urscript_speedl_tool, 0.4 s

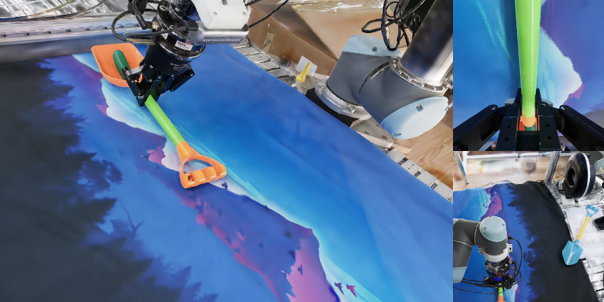R -39 408 615, -20 94 29, -82 1 -58, 19. Camera 430, 18 62 77, 96 -27 0

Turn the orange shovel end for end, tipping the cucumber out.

speedl(in_tool([-0.005, -0.002, -0.087, 0.14, 0.04, 0.40]), a=5)
rq_move(255)
